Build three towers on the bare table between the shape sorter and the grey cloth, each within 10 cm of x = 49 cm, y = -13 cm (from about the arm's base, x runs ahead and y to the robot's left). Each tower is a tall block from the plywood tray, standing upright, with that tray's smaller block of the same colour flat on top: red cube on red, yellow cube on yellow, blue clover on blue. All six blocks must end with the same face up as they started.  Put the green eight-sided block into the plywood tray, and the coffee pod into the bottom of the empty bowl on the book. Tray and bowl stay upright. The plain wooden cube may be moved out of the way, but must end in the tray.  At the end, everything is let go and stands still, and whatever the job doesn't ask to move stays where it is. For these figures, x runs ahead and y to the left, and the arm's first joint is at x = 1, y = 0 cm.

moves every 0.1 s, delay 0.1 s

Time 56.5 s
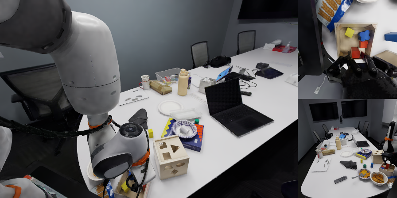C533 R479656320499600500531500595046e452488306

R500501501
hold
hold
hold
R500500501500500499460
R500500501500500499460
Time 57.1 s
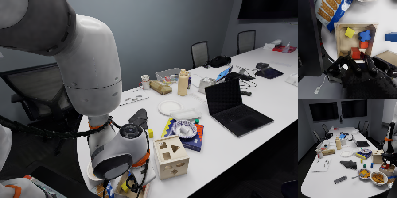C533 R479657320500600500531500595045e453489307

R499500500500500500460
R499500499500500500467
R499500498500500500470
R499500498500500500470
R494494494500500500470
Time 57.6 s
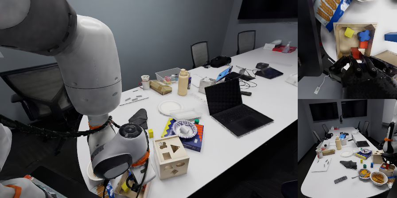C533 R479657321500600500531500595030e452489307

R489488490
R487471489
R487453488
R491444491
R492440492
R493448494
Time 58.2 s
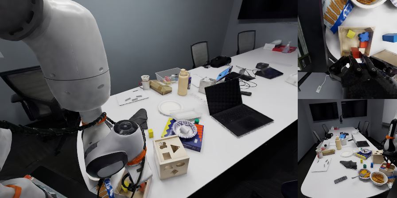C533 R477650319500600500531500595030e445483303

R493457495
R494468500
R496475504
R497481510
R498485516
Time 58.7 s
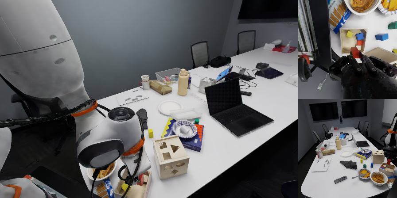C533 R477638319501600501531499595030e431475295

R501484527
R506482537
R508482536
R510481538
R510480539
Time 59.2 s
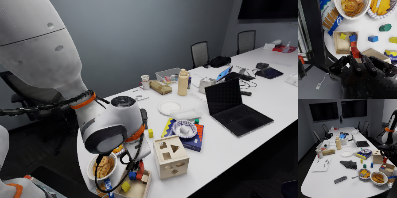C533 R477635330501600501531498595030e428474296

R511479542
R509482534
R509482534
R510483535
R511482539
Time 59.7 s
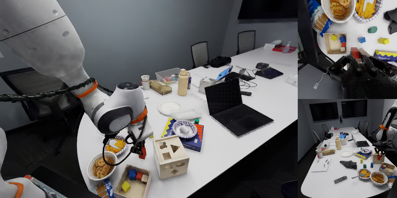C533 R480630345501600502531498595030e427474298

R510485533497499501490
R511489535497499501490
R512492537497499501490
R514493541497499502490
R513496533497499502490
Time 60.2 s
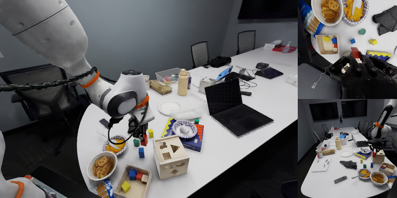C533 R482625360501600503531497595030e427475301

R513509530497499501490
R512521527497499501490
R511530526496499501490
R510536523497499501490
R511540519
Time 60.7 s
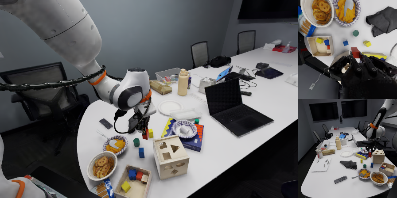C533 R483629371500600501531499595030e433479309

R512541514
R512541511e524527530
R512540510e521527529
R512538510
R510527509
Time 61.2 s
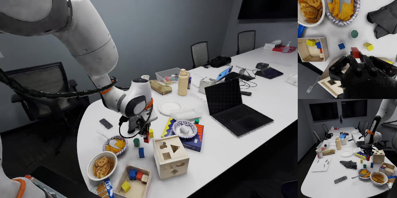C533 R484643376499600500531500595030e441488319

R510524506
R510521504
R510519503
R509517502
R508515502
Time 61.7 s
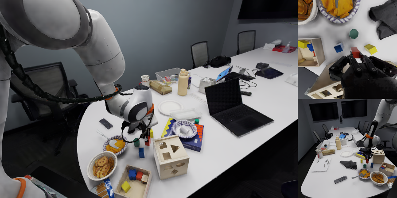C533 R484652378499600500531500595030e445494325

R508512501
R507511501
R507509501
R507509500
R507509500
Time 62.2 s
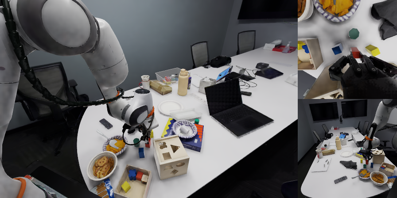C533 R485657378499600500531500595030e447497327

R507507500
R507504500
R507502500
R507502499
R507502499
R507502499
R506502499
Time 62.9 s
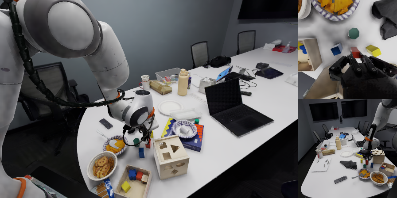C533 R485658378499600500531500595030e448499328

R504502499
R502502499
R501502499
R500502499
R500502499
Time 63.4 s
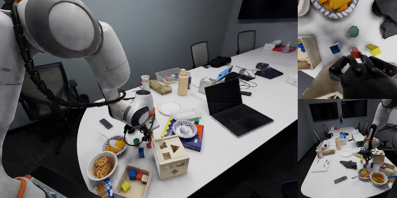C533 R486658379500600500531500595030e448499328

R500502499
R500502499
R500502499
R500502499
R500502499
R500502499
R500502499500500500517
R500502499500500500517
R500502499500500500517
R500500500500500500510
R496488499
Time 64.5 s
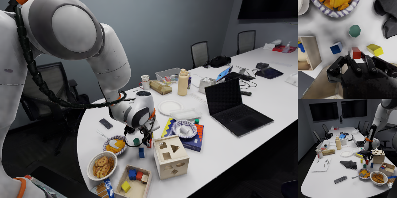C533 R486660378500600499531501595046e448500329

R492478496
R489456494
R485437492
R478429477500503500500
R470428462499507501500
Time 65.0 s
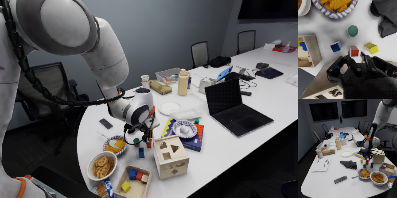C533 R487653379501600501531499595047e446496326

R471446462499507502500
R469463454499509503500
R469478450499511503500
R468486445499513503500
R473488455500511502500
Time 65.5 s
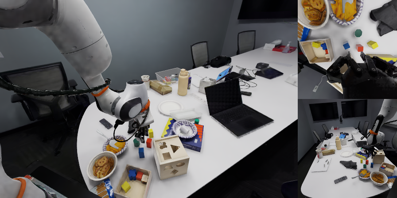C533 R481640367501600500539500592047e437484315

R474487456501511501500
R474486456502512500500
R473486451502514500500
R477486459502511500500
R476486457502511500500
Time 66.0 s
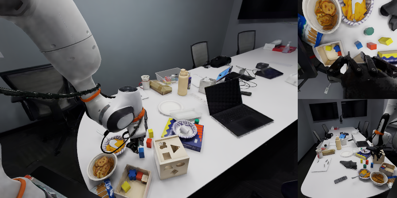C533 R474640352500600498551502586047e433480309

R476485457502512500500
R474486452502514499500
R477487459502511499500
R477491459501510500500
R476496458500510502500
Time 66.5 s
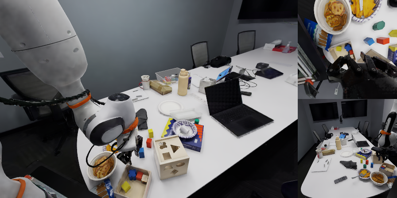C533 R469639338499600498562502579047e430476303

R476500456499510503500
R480500463499508502500
R483506470500506502500
R486509477500504501500
R488513480
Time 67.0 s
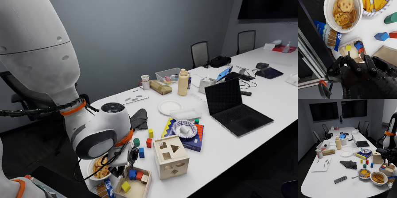C533 R463642326496600496569506573047e430476301

R489514482500501502500
R491514484
R493511486
R495510490
R496509494501500499500
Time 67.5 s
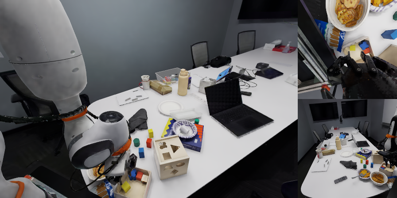C533 R460647321494600495570507571047e435478304

R497508496
R497508496502499498500
R497507497
R497505497
R497502496
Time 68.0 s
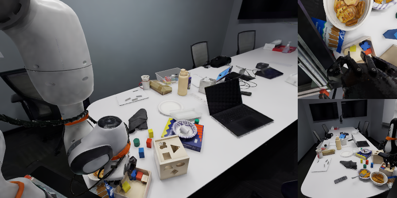C533 R460650321496600497570505571047e440481307

R499499496
R500498497
R500497497
R500497497
R500497497
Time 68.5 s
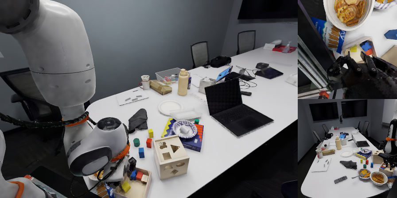C533 R460651320496600497570505571047e441482308

R499497497
R498497498
R498497499
R498497499
R498497500
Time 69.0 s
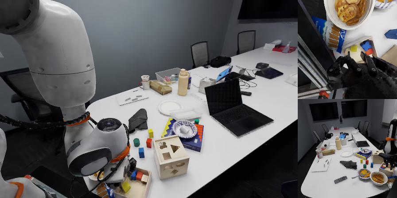C533 R460651320496600497570505572047e441482307

R499497500
R500498500
hold
hold
hold
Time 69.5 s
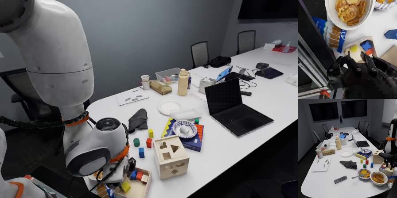C533 R460651319496600498570504572047e441482307

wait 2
R501505501501500499500
R501510501502499497500
R501518501502499497500
R498525500
R498526499
R499526500
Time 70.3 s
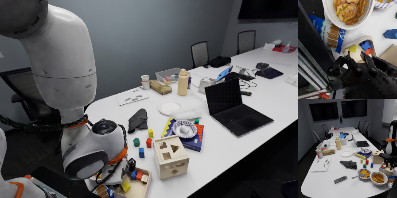C533 R460652320500600500570500572047e443484309

R501524502
R503520503
R503516503
R502512503
R502510503
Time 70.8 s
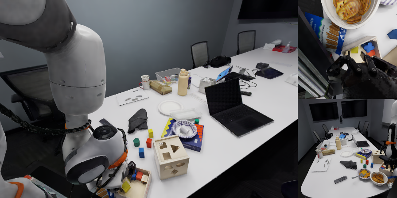C533 R459657319500600500569500572047e449489313

R502509503
R502511503
R501512502
R501512501
R500511500
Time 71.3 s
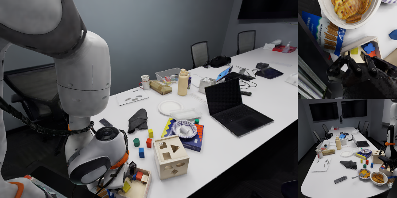C533 R460659320500600499569501572047e451492315

R500511500
R500509500
R500506500
R500503500
hold
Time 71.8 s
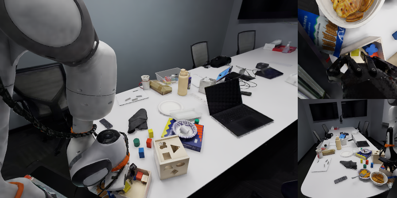C533 R460663320499600499569501572047e454495317

hold
R500499500501500499460
R499500500501500499460
R499500500500500500460
R497500499500500500466
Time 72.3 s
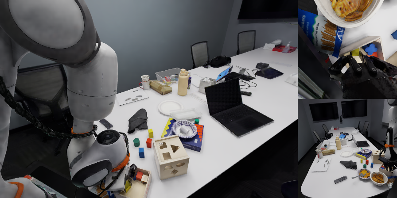C533 R461663320500600500569500572032e455496317

R497500499500500501470
R497500499500500501470
R497500499500500501470
R497500499
R497500499
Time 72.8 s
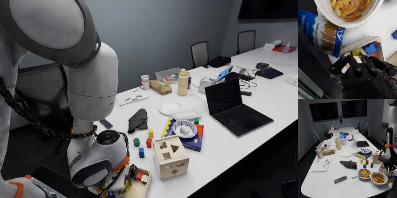C533 R461663320500600500569500572030e455496317

R497500499
R497500499
R497500499
R498500499
R498500499
R498500499
R498491496
R498483493
R499466494498500503490
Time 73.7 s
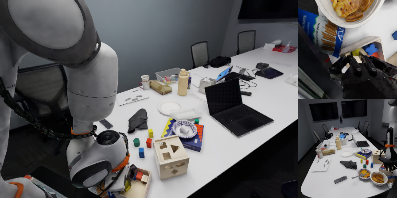C533 R460663319499600500569500572030e454495316

R504450496497500504490
R506442499496500506490
R506439500496500506490
R506446501497500504490
R506455502
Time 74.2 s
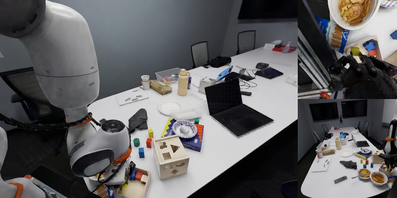C533 R458652318490599494569511572030e442482306

R507466506500499498490
R508474509501500497490
R509481514502500495490
R510485519503500494490
R514487530505495492490
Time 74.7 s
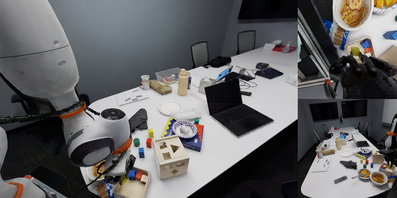C533 R459643319491599494567511573030e430475298

R519487539507491490490
R524486548507487491490
R527486553505484494490
R528486554504483496490
R529487555502482498490
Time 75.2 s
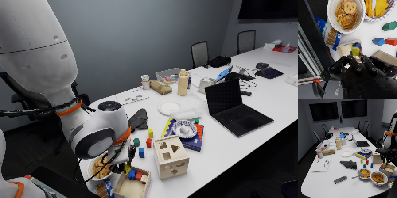C533 R463640331498600499556502582030e429475300

R528489554501481499490
R528491552500482500490
R527493553500481500490
R527494554500481500490
R526494554500481500490
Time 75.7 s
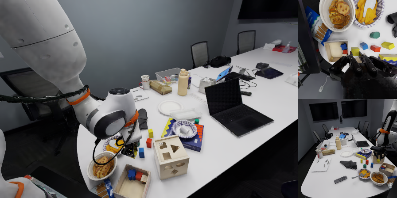C533 R470636347500600500536500593030e429476302

R525494555500481500490
R525493556500480500490
R525493555500481500490
R525493556500481500490
R525493557500481500490e513514524
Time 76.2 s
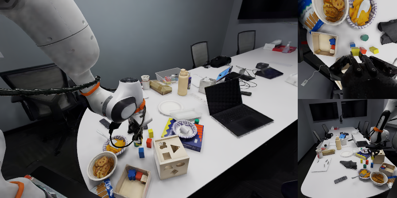C533 R477634363500600500513500599030e433479307

R524494556500481501490e512515525
R523497557499481501490
R524500558500482501490
R524502559500482501490
R519503546500487501490
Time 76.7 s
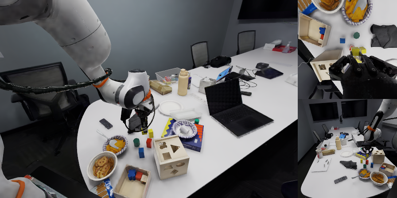C533 R484632380501600500489500599030e437483314

R517512544500490501490
R516518542500492501490
R515522542500493500490
R512519536500494500490
R510519530500496500490
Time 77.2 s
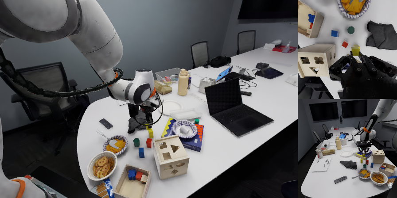C533 R489637391500600500478500597030e443490321

R508517525
R507515522
R507514520
R506509518
R506508516
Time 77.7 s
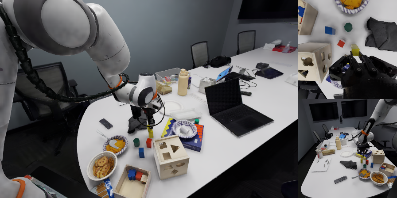C533 R490644395499600500475500597030e447496325

R505507514
R505507513
R505508513
R505508514
R505505514
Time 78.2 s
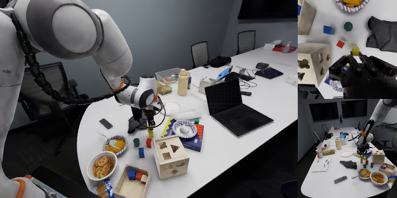C533 R490647395498600499475501597030e449499327

R505503515
R505500515501500497490
R506499515501500497490
R505498514502500497490
R505498514
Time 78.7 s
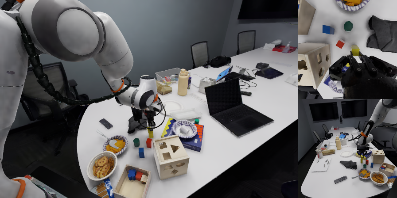C533 R490649396498600499475501597030e449500328

R504499512
R502500508
R501501504
hold
hold
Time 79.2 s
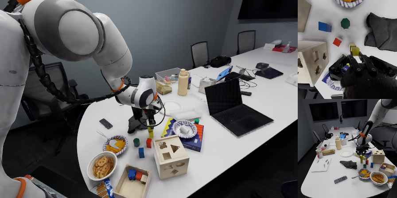C533 R491648399501600500474500597030e448500330

hold
hold
hold
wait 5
R498501499
R498504498
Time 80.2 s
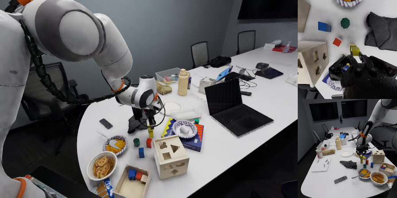C533 R492648399501600500475500597030e448501330

R498506497
R497507496
R498506496
R498504496
R499503496
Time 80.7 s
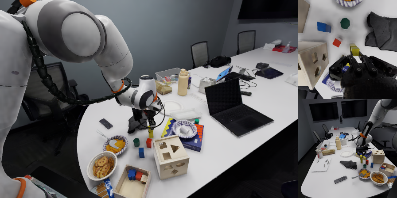C533 R491650399500600500475500597030e449501330

R499502496
R499502496500499500517
R499502496500499500517
R499502496500499500517
R499502497499499500510
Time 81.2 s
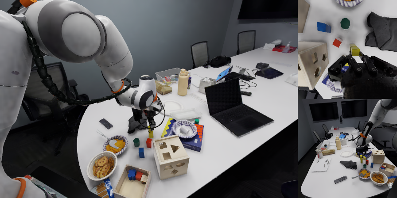C533 R491650399500600500475500597041e449501330

R496492495
R493484494
R490463491500501500500
R488444490500503500500
R484448477500510500484
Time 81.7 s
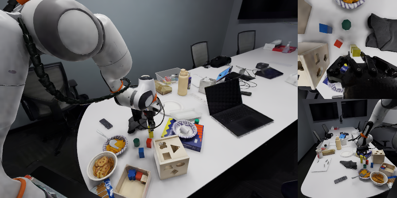C533 R490648398501600501475500597047e447499329

R479459462499517501484
R479475459498517502487
R478486454498519502500
R480491453498521501500
R483492461499519500500
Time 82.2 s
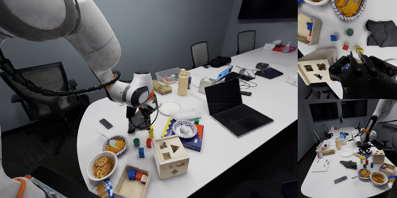C533 R486638387500600500493500600030e441489321

R483492460500520500500
R482491459500522500500
R484490465500519499500
R483490463500520499500
R482489461501521499500
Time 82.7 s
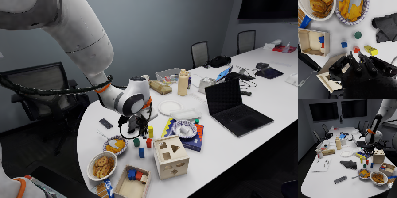C533 R482639372499600499518501598030e438484316

R484490467501518499500
R483490464501520499500
R482490462500522499500
R484490468500519500500
R483490466500519500500
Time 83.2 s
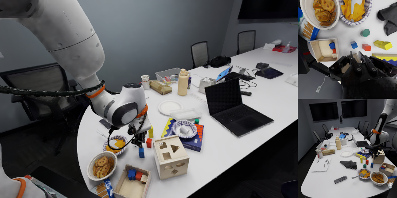C533 R478639358499600499541501591030e434481311

R482490465501521499500
R485491470501518499500
R484494467501518499500
R483498465501518499500
R483501463501518499500
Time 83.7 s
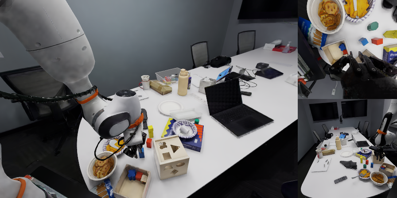C533 R473639344499600499561501579030e432478306

R485508467501513499500
R488511474501509500500
R492513481501506500500
R495514487500503500500
R497514491
